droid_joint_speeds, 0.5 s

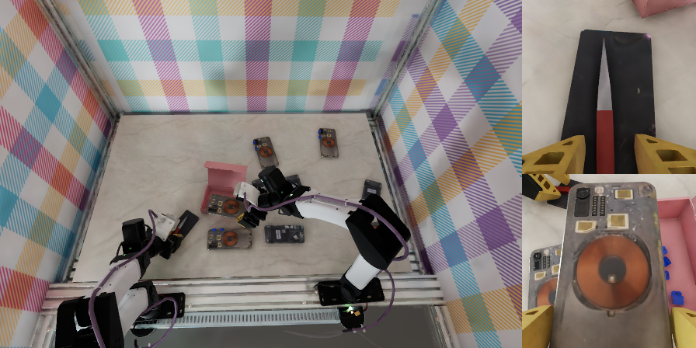R joints 39 96 52 -5 -28 -24, 268 18 99, 14 73 -66, 97 -24 -5, 72. L joints 6 59 7 0 26 29, 223 255 17, 58 -38 -73, -53 -85 2, 31. Camera -123 7 965, 51 -6 -86, -8 -100 2

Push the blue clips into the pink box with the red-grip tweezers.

[-0.22, -0.54, -0.36, -0.11, 0.14, 0.17, 0.40, 0.06, -0.32, 0.14, -0.47, 0.04, 0.06, 0.66]
